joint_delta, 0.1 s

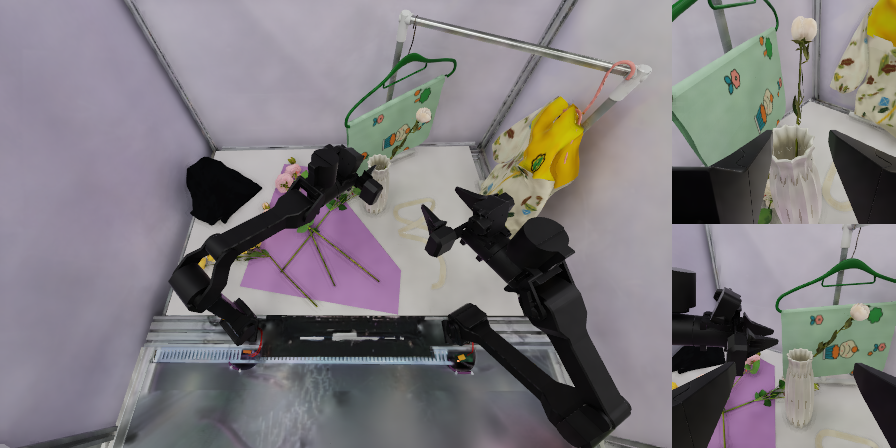R joints 29 32 56 -31 -1 0, 204 -191 391, 86 49 -11, 50 -87 -1, 86. L joints -43 93 73 6 0 6, 380 -48 312, 71 -66 -22, -69 -71 -10, 39. Camera -110 13 855, 49 3 -87, 1 -100 -3

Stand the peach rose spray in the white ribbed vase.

R501507505493501501500 L500491498490501497499
